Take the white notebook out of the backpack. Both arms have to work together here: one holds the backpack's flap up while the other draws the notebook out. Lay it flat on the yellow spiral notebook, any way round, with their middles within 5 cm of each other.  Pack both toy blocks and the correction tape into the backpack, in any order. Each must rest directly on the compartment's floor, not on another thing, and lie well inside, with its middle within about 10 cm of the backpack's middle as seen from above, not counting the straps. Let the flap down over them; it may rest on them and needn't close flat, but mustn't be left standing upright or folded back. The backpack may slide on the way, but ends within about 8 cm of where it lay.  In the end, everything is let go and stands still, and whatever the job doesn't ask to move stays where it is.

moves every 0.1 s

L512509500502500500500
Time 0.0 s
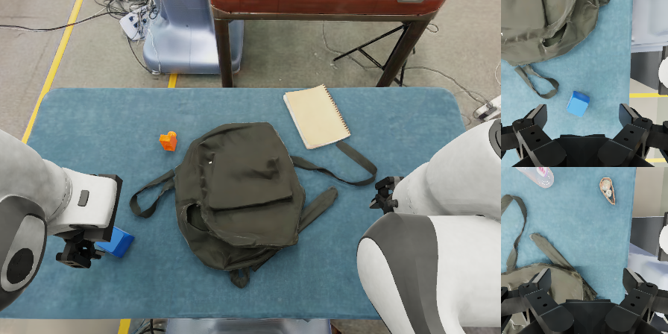C567 R556641276499600499499499400085e556556158 L431641279499600501497501400085e430557160

L525517501503500501500
L534524501505499501500
L541531499505499501500
L542534498505498501500
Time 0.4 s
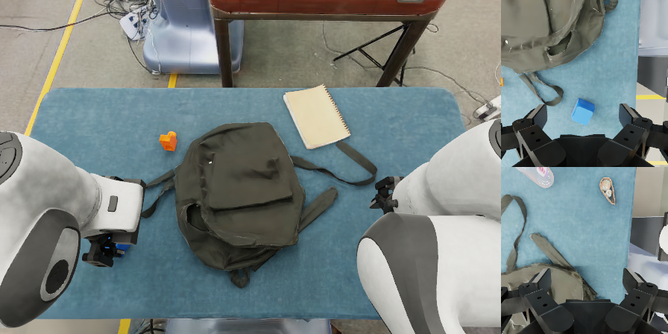C567 R556641276499600499499499400085e556556158 L439646280497600505496505400085e430557160

L539533498505498501500
L539534499505498501500
L540534499505498500500
L539533500505498500500
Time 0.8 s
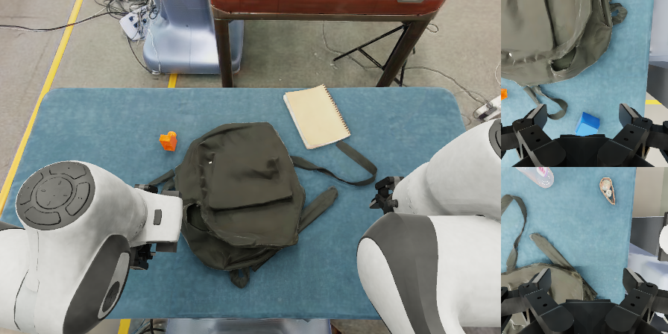C567 R556641276499600499499499400085e556556158 L451654280496599511496511401085e430556161

L540534499505498500500
L540535500505498500500
L539534499504498500500
L539534499504498500500
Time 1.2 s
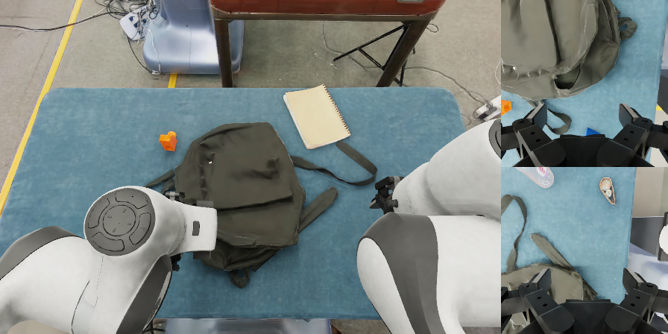C567 R556641276499600499499499400085e556556158 L462661281494598517497517401085e432554166

L540535499504498500500
L539534499504498500500
L540535499504498501500
L539535500504498501500
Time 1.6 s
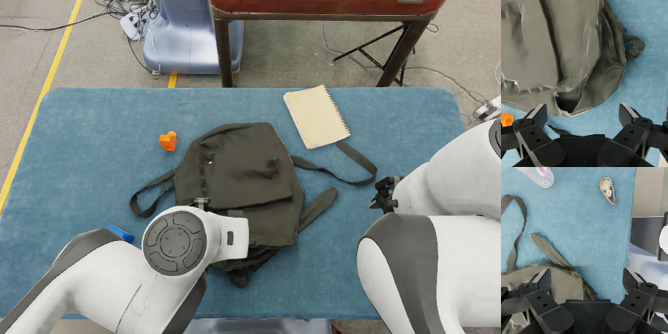C567 R556641276499600499499499400085e556556158 L474669281494597522498522403085e436552173

L535533501504499501500
L525525502
L521521504502499500500
L519518506
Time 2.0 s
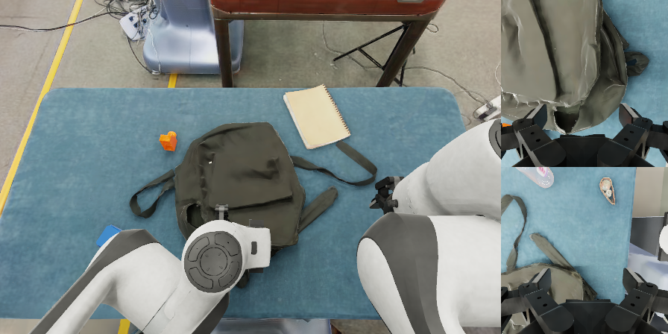C567 R556641276499600499499499400085e556556158 L482676281492596526497526403085e440550180

L519516506502498500500
L518516504
L516514503501499500500
L514513503
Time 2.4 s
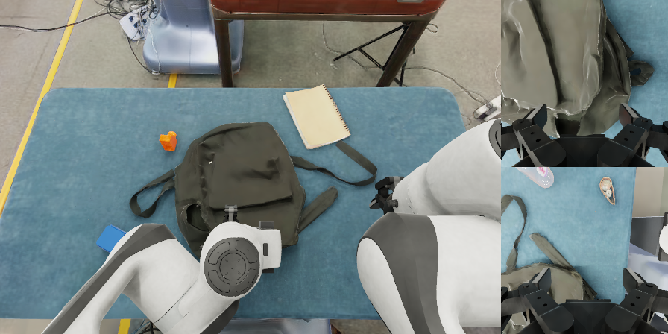C567 R556641276499600499499499400085e556556158 L486679281491596528498528404085e443550185

L513512503
L512511502501499499500
L512511502
L510510502
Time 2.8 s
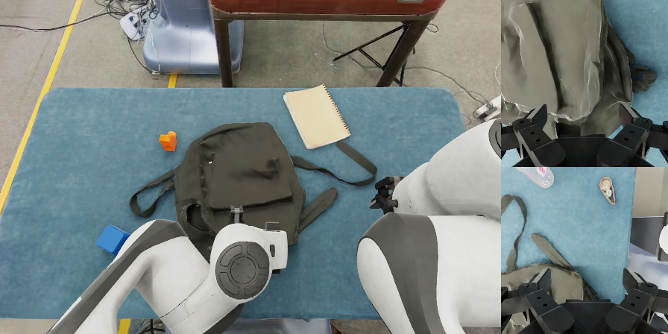C567 R556641276499600499499499400085e556556158 L488681282491595529498529404085e445550188

L508508501
L506506502
L504505501
L504505501
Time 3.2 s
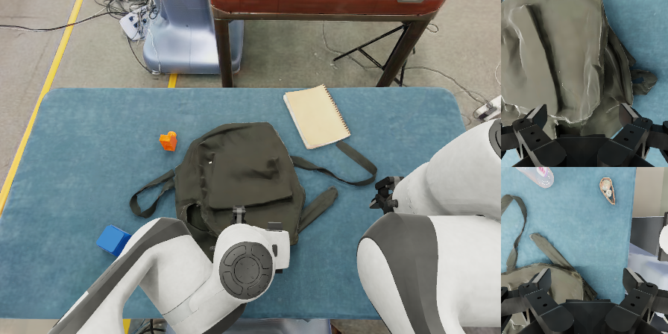C567 R556641276499600499499499400085e556556158 L489681282491595529498529404085e445550189

L503505501
L503505501
L502503501
L501502500
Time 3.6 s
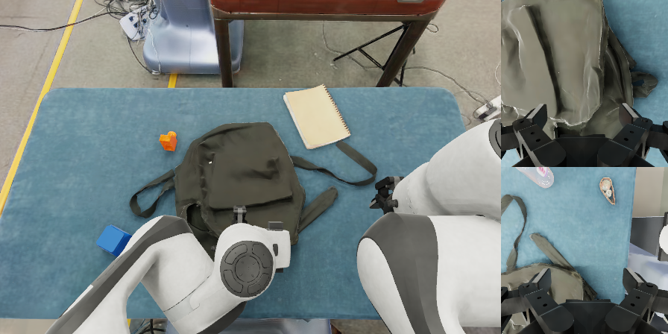C567 R556641276499600499499499400085e556556158 L490683282492595529499529404085e446550191

hold
hold
hold
hold
L499509503
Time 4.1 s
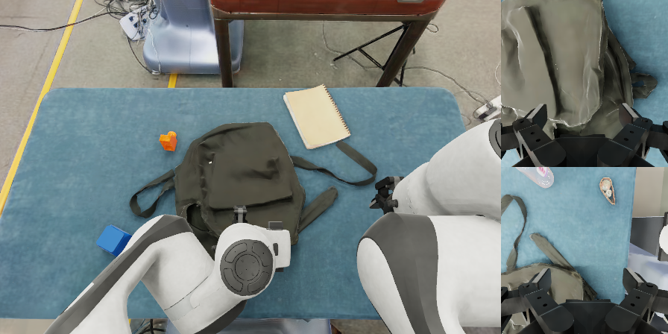C567 R556641276499600499499499400085e556556158 L490683282492595529499529404085e446550192

L499517505
L499519504
L500521504
L501520504
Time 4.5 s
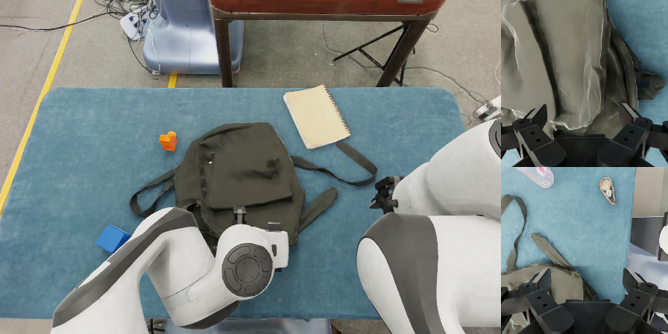C567 R556641276499600499499499400085e556556158 L489688283491595530498530405085e447550198

L501517504
L502515504
L502513503
L502512503
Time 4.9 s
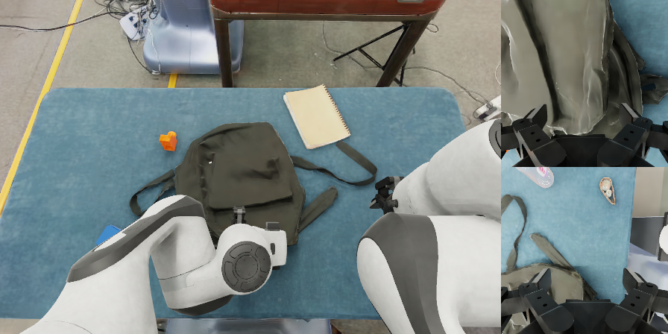C567 R556641276499600499499499400085e556556158 L489692285491595530498530405085e445550206

L501511502
L501511502
L500510501
L499507501
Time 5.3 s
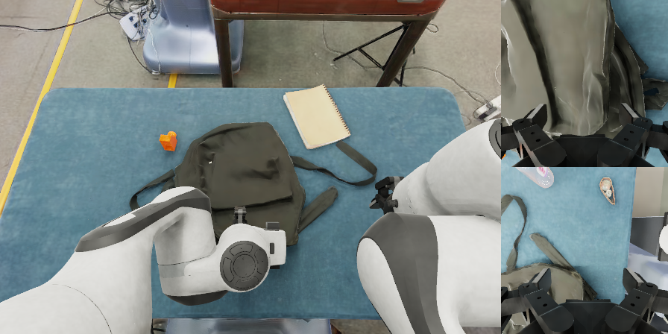C567 R556641276499600499499499400085e556556158 L490694285493595530498530405085e442551212

L498505501
L496503501
L495502501500499503500
L495502501500499503500
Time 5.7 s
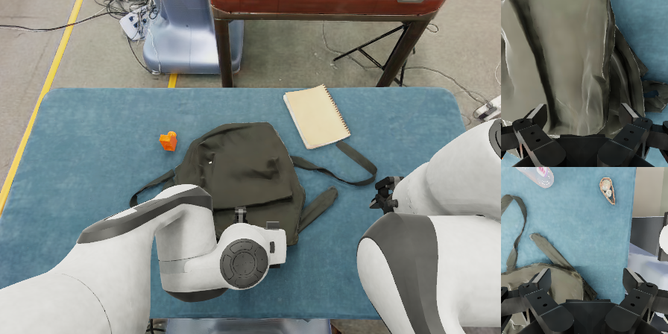C567 R556641276499600499499499400085e556556158 L490695285493595530499530404085e441551215

L496501500
L498501500
hold
hold
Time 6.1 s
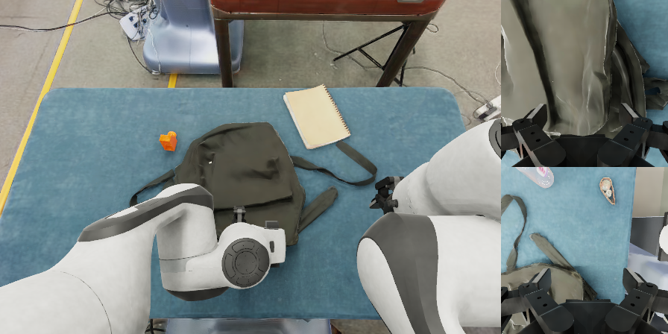C567 R556641276499600499499499400085e556556158 L489695285492595529499529404085e441551215

hold
hold
L501500499500500500460
L501500499500500500460
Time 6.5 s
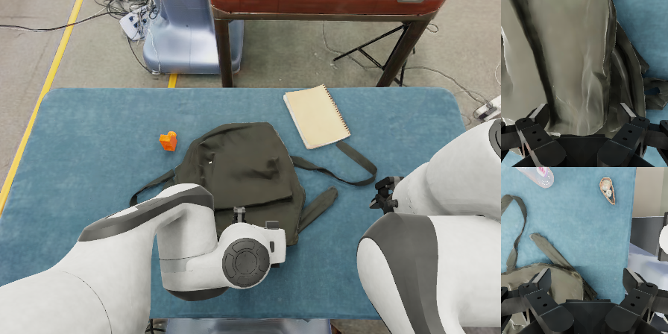C567 R556641276499600499499499400085e556556158 L489695285492595529499529404076e441551215

L500500500500500500460
L500500500500500500460
L500500500500500500460
L499500501500500500460
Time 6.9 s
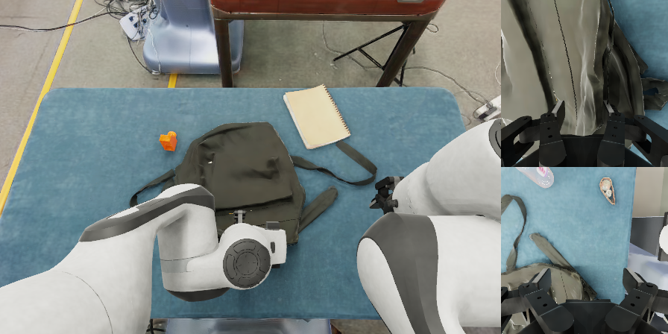C567 R556641276499600499499499400085e556556158 L490695285492595529499529404040e441551215

L499499501500500500460
L499499501500500500465
L499499501500500500474
L499500501500500500483
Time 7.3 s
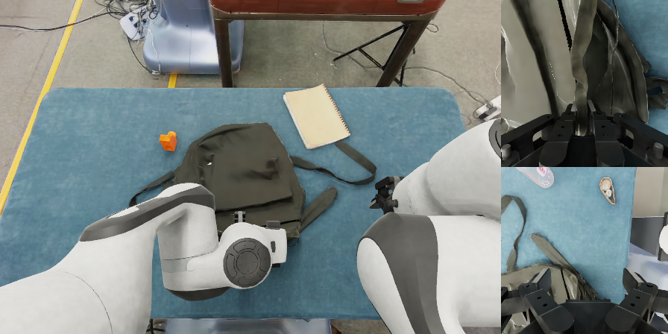C567 R556641276499600499499499400085e556556158 L490695286492595530499530404009e441551215

L498501499500500500490
L498501499500500500491
L498501499500500500491
L498501499
L498501499
L498501499
L498501499
L498501499
L498501499
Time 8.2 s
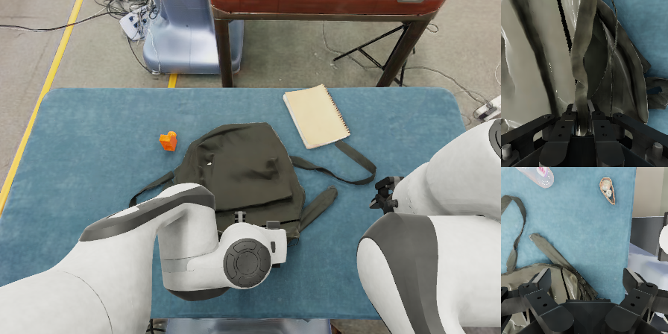C567 R556641276499600499499499400085e556556158 L490695285492595530498530404009e441551215

hold
hold
hold
R497506501498507502460 L493487501494503500491
R493512501496515505460 L487475504489507501491
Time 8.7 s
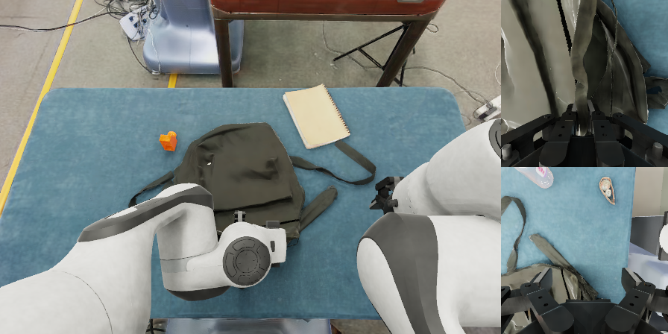C567 R556641276499600499496499400077e556556159 L489695285492596527498527404008e441551214

R490517502494521507460 L479463506485512501491e515494439
R489522502493525508467 L472453509483517501491e510493435
R489524503492526509477 L466446512483522501491e504494438
R489525504493527509486 L464442512482526501491e498495447
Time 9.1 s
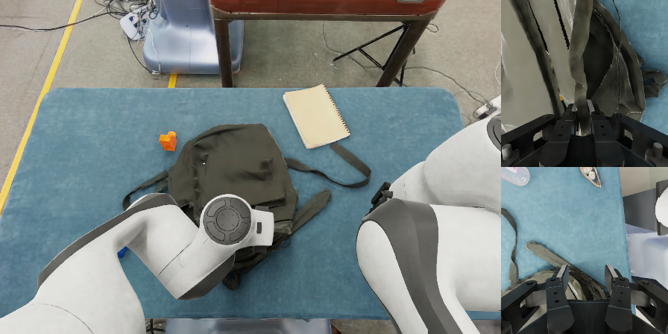C567 R552646276490599494474492404042e555555162 L482689288492599514491513401008e443550206

R489525506493527508500 L468439514479527500491e494496464
R489526506493527508500 L475439515477527499491
R489526505493527508500 L488443518475522498491
R489527504493527508500 L501451519475517499491
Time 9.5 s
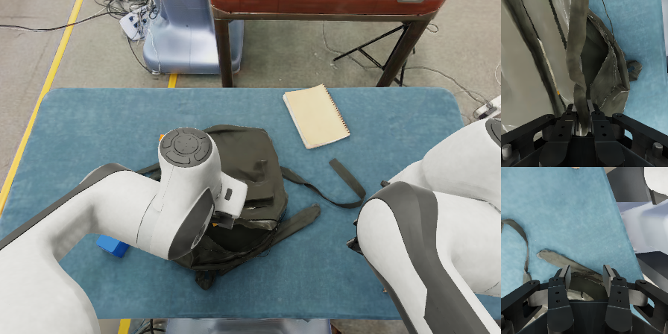C567 R549651277480598491452482414040e555552168 L470673293492599494473492404008e441549202

R489527504493527508500 L512462520473512499491
R489526504493527508500 L518472524471509500491
R489526504493527508500 L519478529470508500491
R489526503493527508500 L520482533469507501491
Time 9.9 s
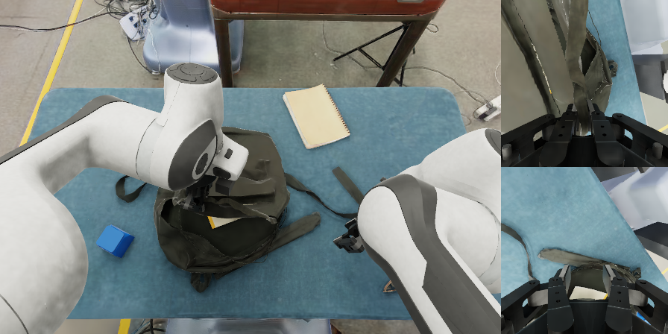C567 R545657278469595491433472431040e555551173 L470664297489594469468467411008e438552216

R490526503493527507500 L520484535469505501491
R490526503493527507500 L520485536470504501491
R490526503493527507500 L521488536470503502491
R490526502493527508500 L522490535471503502491
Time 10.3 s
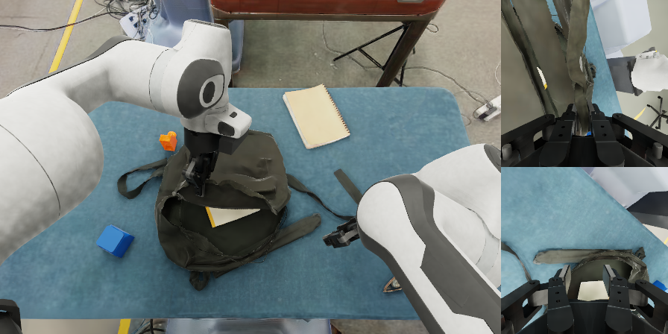C567 R541663279460591494421462452040e555550177 L470660304486581443468442425008e435562240

R490526502493528508500 L523492535471503502491
R491526502493528508500 L524494535472503503491
R491526502492527507500 L522495529480502501491
R491526502492527507500 L520496522488501500491
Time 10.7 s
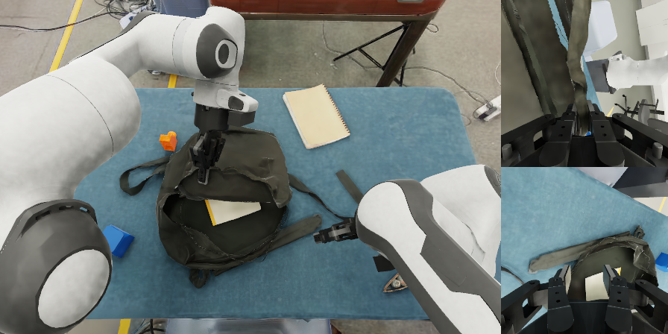C567 R538668280451587500415452477040e555549180 L472661311482563425469424443008e438580260

R494521501494519505500 L518494516495500498491
R494520501495518504500 L515488510498500497491
R493518501495517504500 L514485507
R492517501495517504500 L513484504
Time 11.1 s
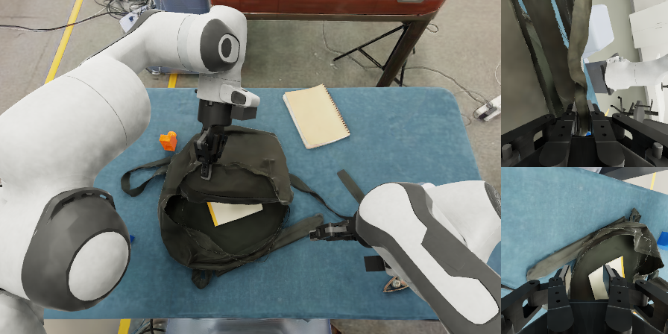C567 R537672280446584505416447495040e555549183 L473661313483561423470422445008e439586264

R493515499496512502500 L513488503
R494515499496511502500 L511493501
R494514500496511502500 L507498500
R493515500496512502500 L503501500
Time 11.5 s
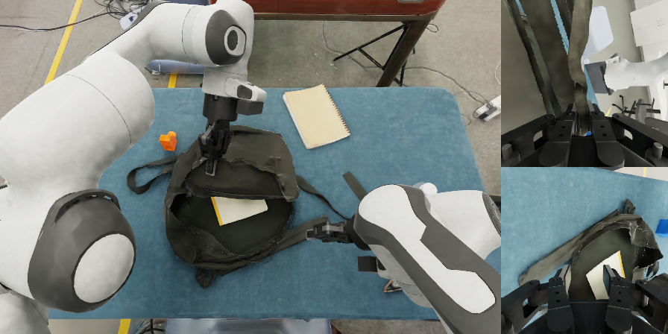C567 R535675281444583508418444505040e555549184 L476658314482562423468423445008e441587264

R493516500496513502500 L500502499
R494515499496511502500
R496512498497507501500
R498510498498505500500
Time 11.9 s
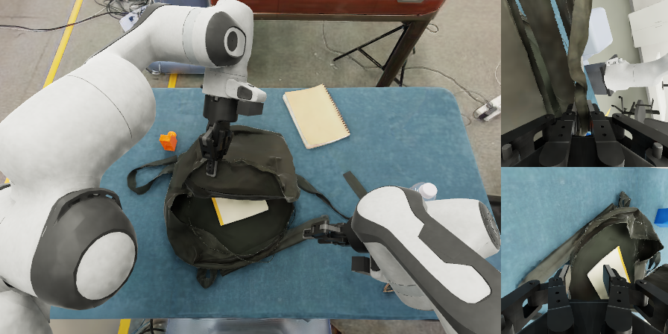C567 R534677281443581511420442513040e556549186 L476659314483561423468422446008e441588265

R498508499499503499500
R498507498499503499500
R498507498
R498506498
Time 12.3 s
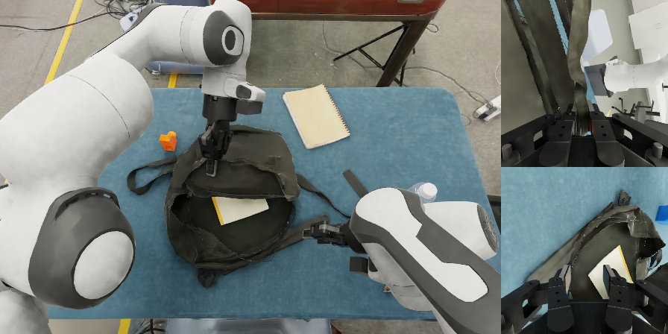C567 R534678281443581512420442515040e556549186 L476658314484561422468422446008e440588265

R499504498
R500502499
hold
hold
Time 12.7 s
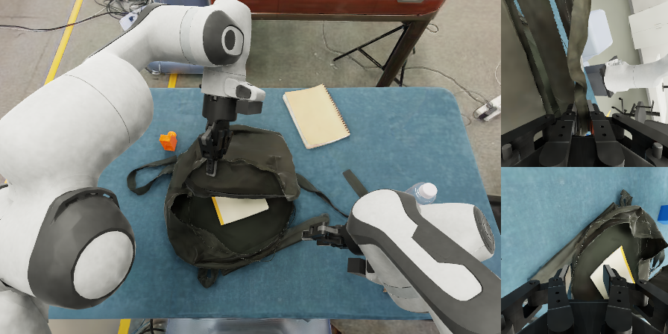C567 R533679280444582511420443516040e556549187 L476658314484561422468423446008e440588265

hold
R487505506502500498500 L500500504
R475510512505500496500 L500500507
R463516516506500495500 L500500511
R469515511505498495500 L500501511
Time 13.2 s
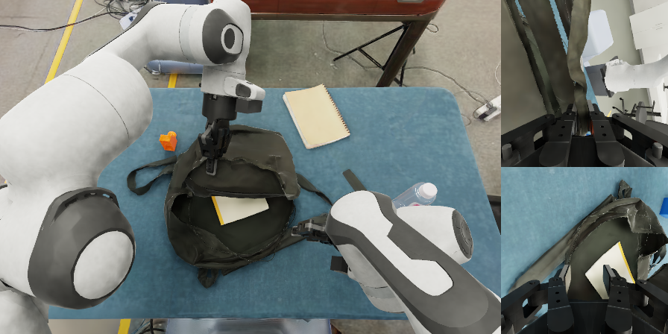C567 R526681283447583516418444516040e555548189 L476658315485562423468423445008e440588265

R470516513505498495500 L501502513
R470516519507498495500 L501503514
R465517524508499495500 L501504516
R471514521506498496500 L501505514
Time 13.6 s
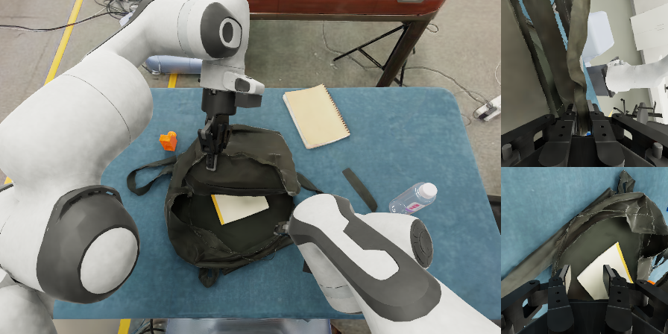C567 R517685285451584522416448514040e552548196 L477657317486562423467423445008e441590266

R469516522506498495500 L501506515
R467516526507498495500 L501506516
R462518529508499494500 L502505517
R469515525506498496500 L501505515
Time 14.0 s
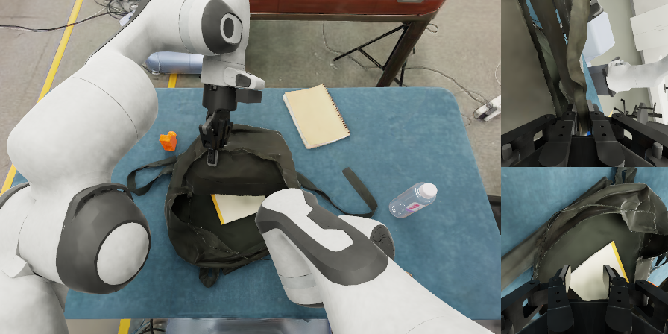C567 R507689289456585527413451511040e547550205 L477657320486562423468423445008e442595268

R468516526507498495500 L501505512500502502492
R467517530509497494500 L500504508500503502492
R466516532510497494500 L500503506500503502492
R462517535511496493500 L499503505500503501492
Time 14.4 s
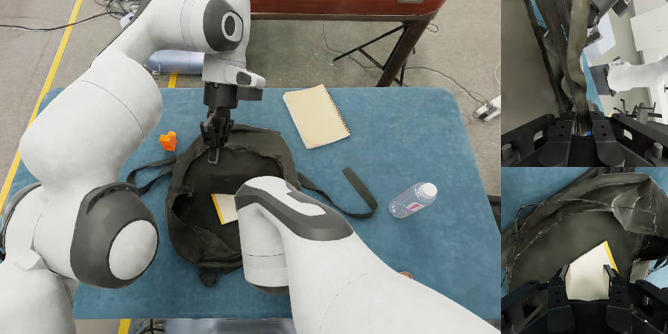C567 R498693292459585534411455507040e542553216 L477658321486562423468423445008e444598270

R461518539512495492500 L499502504
R469516538511495493500 L499502504
R471515541512495492500 L498502504
R475514541512495491500 L498501503
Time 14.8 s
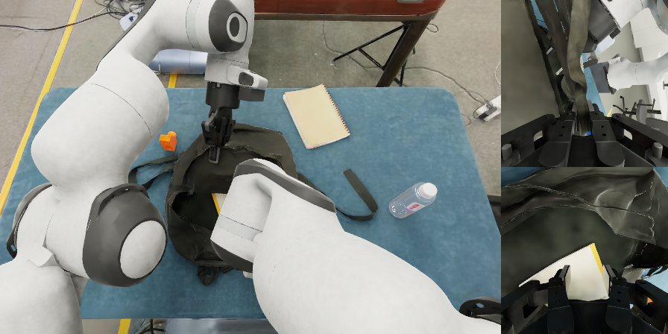C567 R487697297463584540409459500040e534558224 L478659322483561423467423446008e446600270

R476511540512495491500 L498500502
R482507534510496493500 L498499501
R484504532509496494500e466515501 L497499500
R488502531509497495500e467514497 L498499500
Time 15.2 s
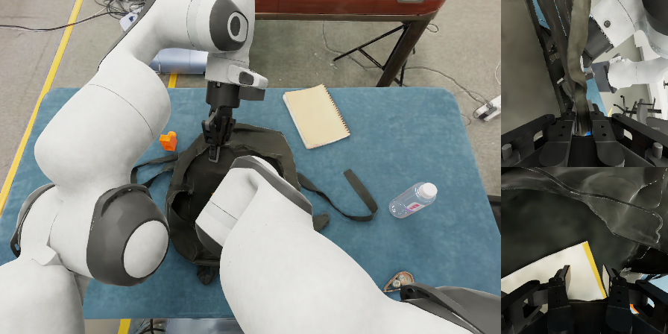C567 R481701301467583545406466494040e525562226 L478659323483562423467423446008e446601270

R487501530509497496500 L498499500
R486500528508498498500 L498499499
R487500527507498499500
R490499528507498499500e475512494
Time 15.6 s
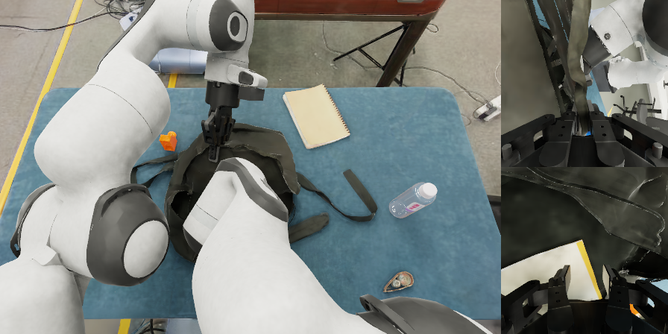C567 R478702303469582547405469491040e518564224 L477659323483562423467423446008e446601270

R491498529508498499500e474512492
R490498527508498499500
R487498524507497500500
R490498523506498501500
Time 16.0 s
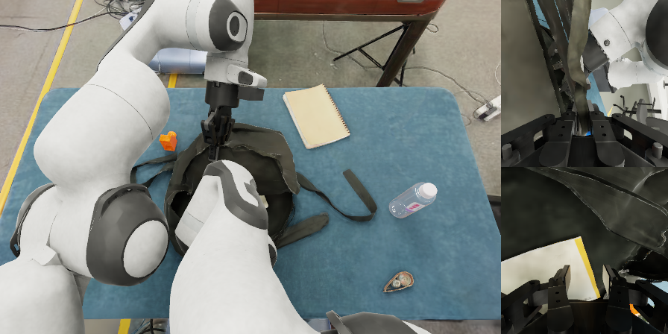C567 R476703305471582549405472489040e512566222 L477659323483562423467423446008e446601270

R493497523505499502500e487508498
R496495523505499502500e491506498
R496494521505499502500
R495494520504498502500
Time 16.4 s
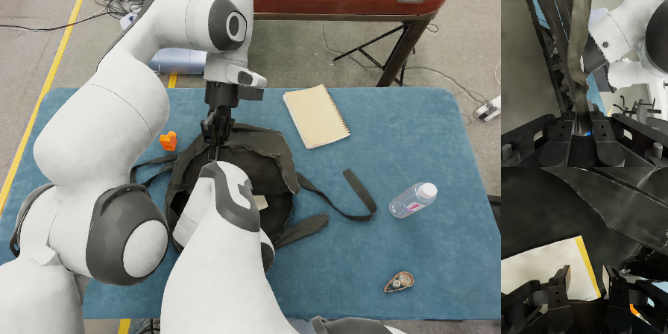C567 R476704306471581550404473489040e510568221 L477659323483562423467423446008e446601270

R495494519504498503500
R496495517503499502500
R498497511
R499499506
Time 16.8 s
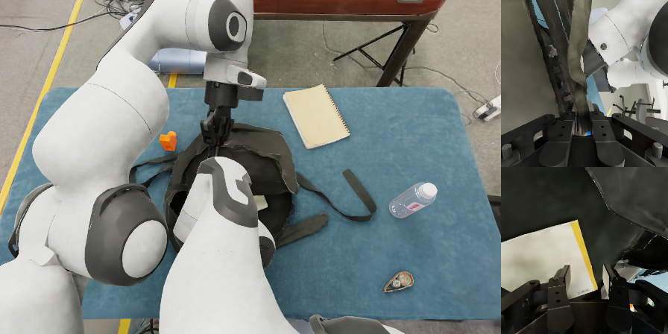C567 R475702310469579553405471488040e510568221 L477658322483561423467423446008e446600270

hold
hold
L502501501
L502501501
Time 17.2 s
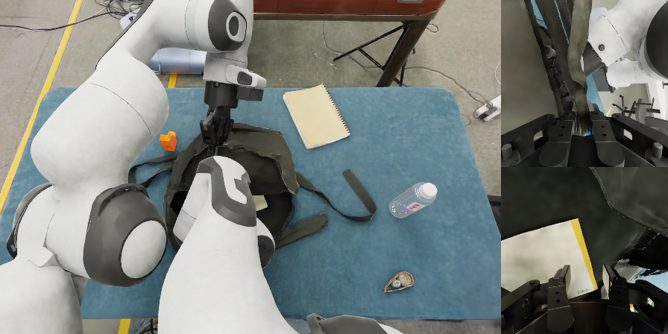C567 R475702311469579553405471487040e509569221 L477658322483561423467423446008e446600270

L502502501
L502502501
R500506506502501500500 L502502501
R500506506e492507500 L502501501e501503501
R500506506e494506502 L502501501e501503501
R500504503e498503504 L502501501e501503501
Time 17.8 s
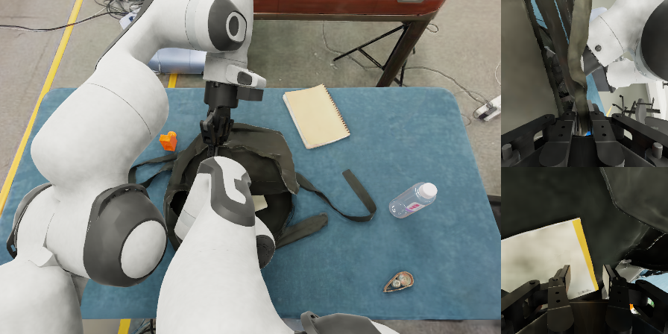C567 R475704312469579553405471487040e508569222 L477658322483561423467423446008e446600270

R499502502e502501505 L502501501e501503501
R500500502e506499507 L502501501e501503501
R500500502e508498508 L502501501e501503501
R502499502 L502501500
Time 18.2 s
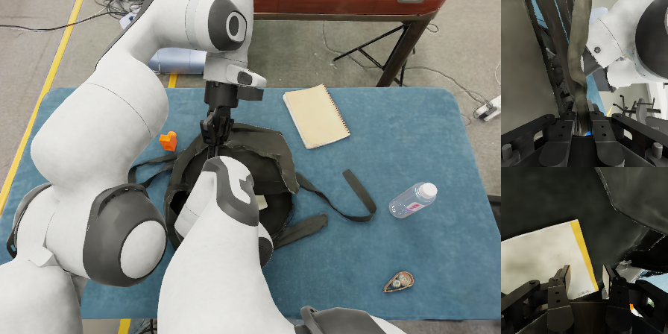C567 R474704312469578554405471488040e509570223 L477658322483562423467423446008e445600270

R502498501
R501498500
R499497498
R498497497
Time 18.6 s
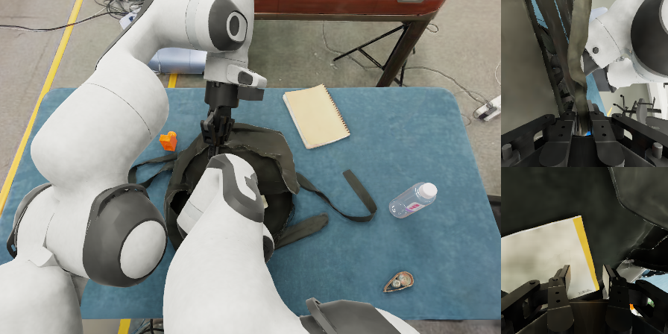C567 R475705313469578554405472487040e509570224 L477658322483562423467423446008e446600270

R499497497
R500497497
R502498498
R502499498
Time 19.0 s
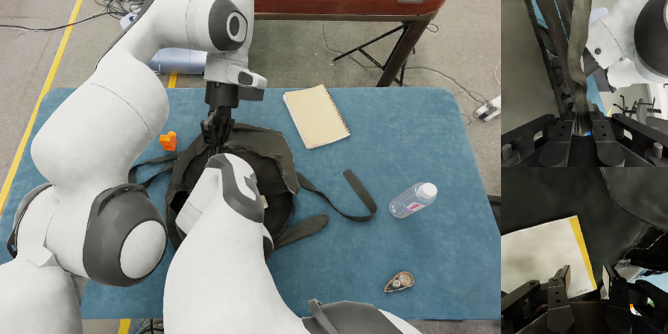C567 R474704313469578554405472487040e510570224 L477658322483562423467423446008e446600270

R502500498
R501501498
R501501498
R501501498
R500501498
R500501498
R500501498
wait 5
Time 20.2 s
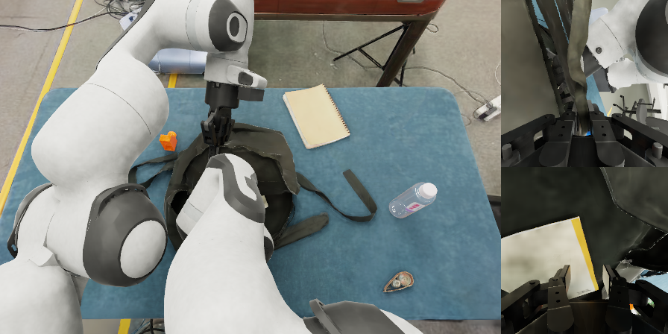C567 R475704312470579554405472487040e510569224 L477659322483562423467423446008e445600270

R500505502501499503500
R500510504502498505500
R500513505502498505500
R501514505502498504500e485510496
R500514505502498502500e480512493
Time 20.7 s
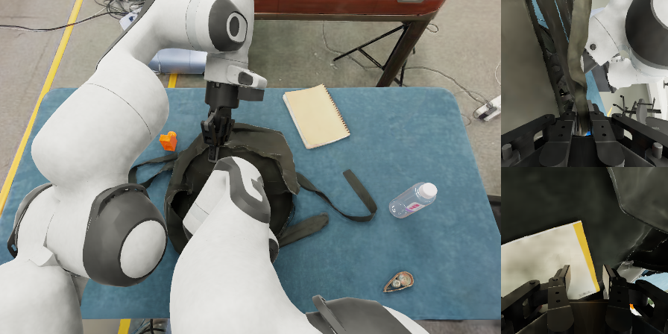C567 R475706313467577555406468488040e510570224 L477659322483562423467423446008e445600270

R498514504502497500500
R498513501500495498500
R500511500499494498500
R505508498497494498500e489505493
